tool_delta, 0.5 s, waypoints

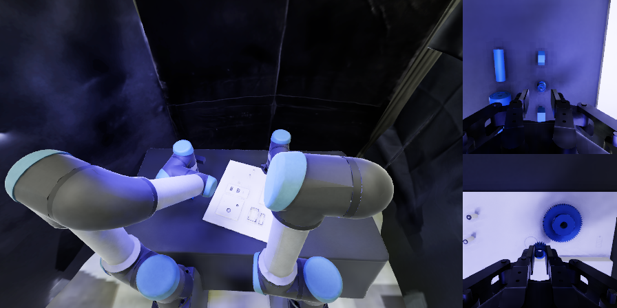R 185 867 588, -1 100 0, 94 1 -34, 14. L -208 877 550, 0 100 1, 94 1 -34, 30. Camera 932, -2 76 65, 100 2 0

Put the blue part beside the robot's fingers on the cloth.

R520634487500500500486 L502502503500499500500
